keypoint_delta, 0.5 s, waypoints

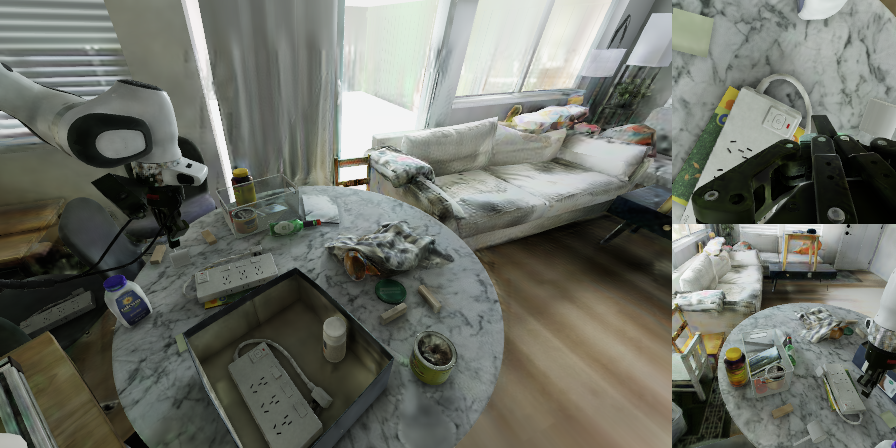R -384 424 506, -14 99 -6, -78 -7 62, 0. Camera 597, 1 58 81, 100 -1 0

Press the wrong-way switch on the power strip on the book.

R578555519507502520513502513
